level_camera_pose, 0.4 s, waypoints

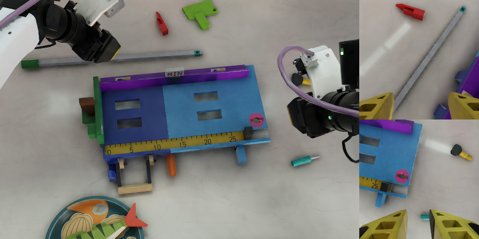R 241 681 327, -18 87 45, 93 0 37, 20. L -121 751 506, 47 82 34, 67 -8 -74, 51. Camera 859, 4 91 41, 100 -4 0
R560670332482587545593500537020 L470688376547582534567492426051

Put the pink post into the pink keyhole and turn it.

R560670332482587546593500537020 L454693388526584548590497457052
